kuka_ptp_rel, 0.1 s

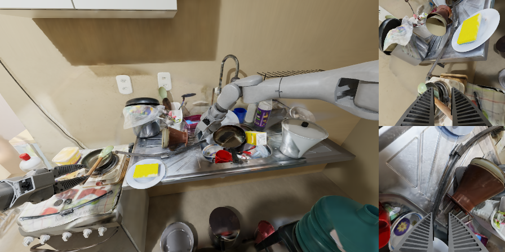R joints 48 -37 -112 -85 5 4 45, 664 -29 92, 32 35 -88, 55 69 47, 29. L joints 107 41 -52 -115 0 -14 -44, 427 461 98, 78 -28 -56, -62 -38 -69, 35. Base. Camera 53 26 567, 83 0 -55, -1 -100 -1

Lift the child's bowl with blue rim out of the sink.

R: PTP_REL {A1 -1.00, A2 -2.26, A3 0.71, A4 -2.43, A5 3.51, A6 -5.01, A7 -0.88}
R: GRIP(30.9)
L: GRIP(36.8)
